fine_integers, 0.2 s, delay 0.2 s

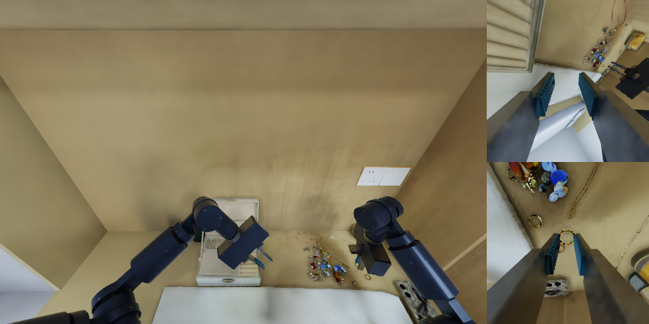R 479 -446 49, -1 -8 -100, 97 -25 1, 19. L 456 -77 117, -12 -64 -76, 39 -73 56, 31. Base. Camera 145 1 716, 85 0 -52, 0 -100 0
47931,-44623,4940,24391,18852,-943,1873,45588,-7715,11689,24179,4433,-3212,3095,0,0,0

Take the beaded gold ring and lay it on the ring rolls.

47946,-44632,4936,24380,18845,-941,1186,45107,-13018,20550,17859,7737,-7558,3102,-2,-2,0
